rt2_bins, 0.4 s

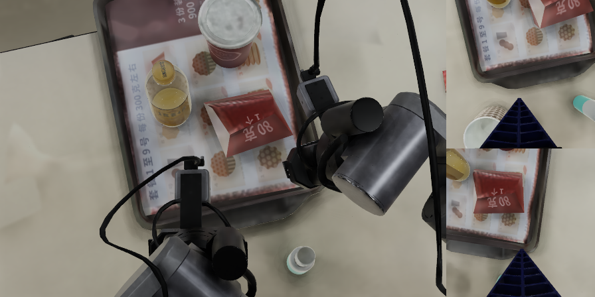R 355 -178 101, 28 15 -95, 16 -98 -11, 0. L 283 -2 88, 37 -7 -93, -16 -99 1, 0. Camera 149 -7 1120, 24 -5 -97, -20 -98 0

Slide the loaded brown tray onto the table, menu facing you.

0 121 141 116 126 142 128 255 121 109 126 129 139 127 255
